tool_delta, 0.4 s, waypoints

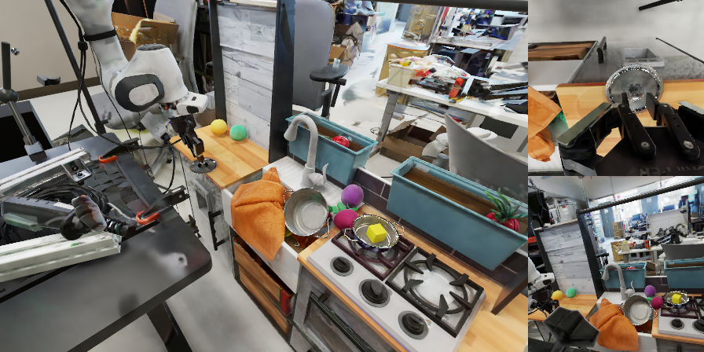R -216 473 737, 16 98 12, -62 1 79, 32. Camera 633, 0 60 80, 100 -1 0

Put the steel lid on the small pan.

R492503527499498500499
